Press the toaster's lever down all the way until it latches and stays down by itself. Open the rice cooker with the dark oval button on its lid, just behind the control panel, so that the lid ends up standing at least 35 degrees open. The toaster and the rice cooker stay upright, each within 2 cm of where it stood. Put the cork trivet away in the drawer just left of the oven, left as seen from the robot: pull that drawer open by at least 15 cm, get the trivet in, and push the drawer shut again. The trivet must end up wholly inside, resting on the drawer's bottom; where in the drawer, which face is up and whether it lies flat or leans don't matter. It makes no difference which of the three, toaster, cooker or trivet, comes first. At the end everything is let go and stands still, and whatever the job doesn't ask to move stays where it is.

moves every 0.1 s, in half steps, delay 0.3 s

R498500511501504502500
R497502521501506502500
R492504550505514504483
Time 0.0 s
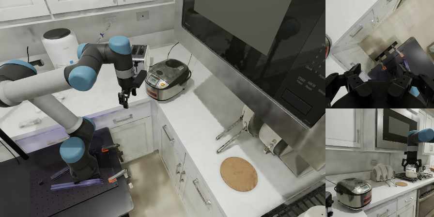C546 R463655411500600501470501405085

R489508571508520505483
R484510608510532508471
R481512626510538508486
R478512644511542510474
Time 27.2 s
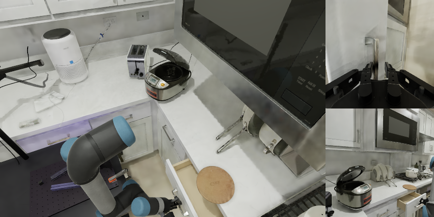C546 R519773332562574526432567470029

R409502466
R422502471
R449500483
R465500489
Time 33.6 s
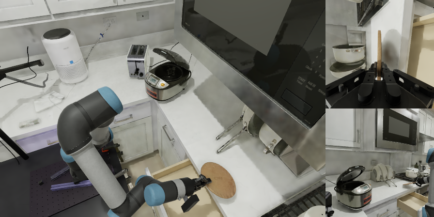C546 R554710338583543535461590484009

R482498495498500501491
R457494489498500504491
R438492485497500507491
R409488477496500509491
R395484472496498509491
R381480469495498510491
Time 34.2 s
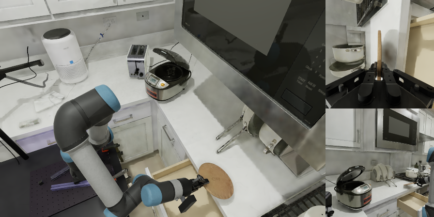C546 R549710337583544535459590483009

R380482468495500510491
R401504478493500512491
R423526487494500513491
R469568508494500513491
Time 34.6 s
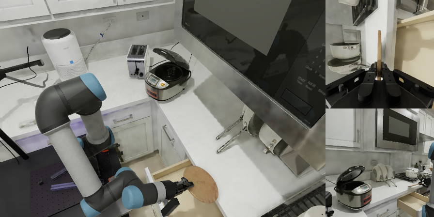C546 R530707332579550534454586480009

R499596517494500513491
R538608530496500512491
R555598534498500508491
R574586541
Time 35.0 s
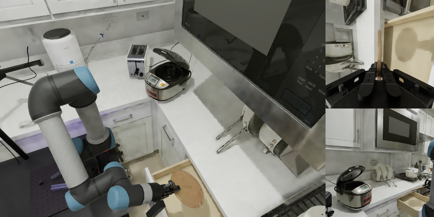C546 R518713330575558532447581477009

R580580539
R587574539
R586574538
R583572537
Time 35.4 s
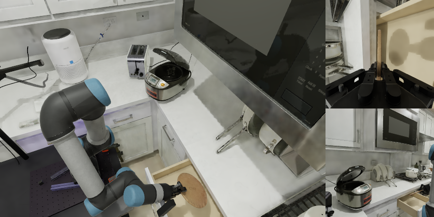C546 R528730336573562531443579476009

R580572536
R559556526
R538544518
R517530508500500500514
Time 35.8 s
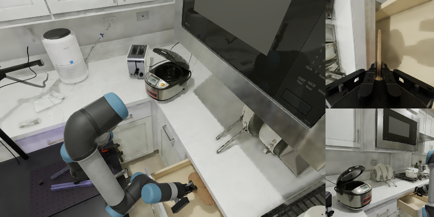C546 R544743343572562531443579476009

R514528507500500500506
R503526501500500500518
R496526498500498500509
R487534494500498500519
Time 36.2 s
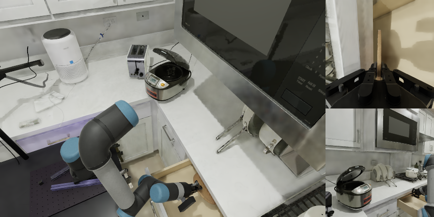C546 R550750346572562531443579476013

R482540495500500500509
R482548495500500500515
R483548496500500500507
R486548497501500502511
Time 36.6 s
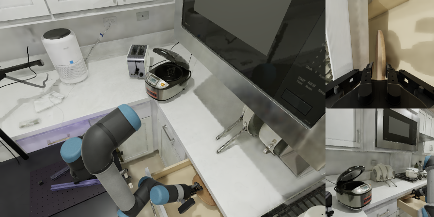C546 R549755345572562531443579475031

R486546497
R492538498
R494530499
R497516502
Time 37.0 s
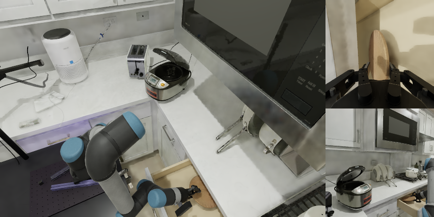C546 R547763344572562531443579475044

R498508501
hold
R500504500
R500504500
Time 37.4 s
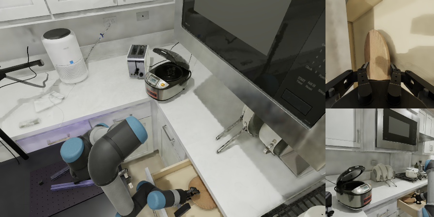C546 R546767344572562531443578476046

R500504500
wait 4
R493498497
R486498493
R467476486492494495500
R455458481485488491500
R439422475472480482500
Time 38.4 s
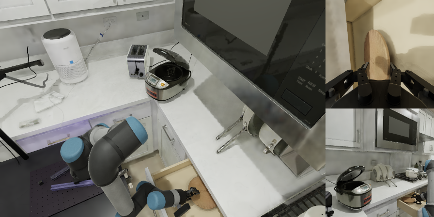C546 R545767343572562531443578476046

R432402472464474478500
R423394469458470475500
R421402470456468476500
R412426466455468474506
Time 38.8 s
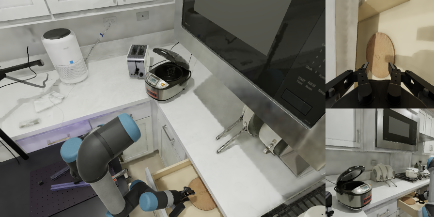C546 R537758339574560530452579462046

R405442463455468474506
R395466458454468472509
R391476456454466472500
R389486457454466472508
